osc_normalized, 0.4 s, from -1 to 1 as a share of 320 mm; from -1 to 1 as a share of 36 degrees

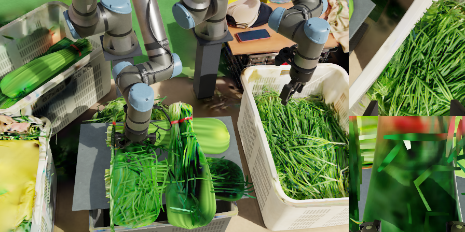R 529 -262 373, -8 -11 -99, 18 98 -12, 65. L 532 324 497, 0 0 -100, -47 88 0, 88. Camera 1280 -354 1481, -61 19 -77, 27 96 3

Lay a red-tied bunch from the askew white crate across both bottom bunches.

[0.001, 0.000, -0.006, 0.000, -0.004, -0.002, -0.99, 0.000, 0.000, 0.000, 0.000, 0.000, 0.000, -0.99]
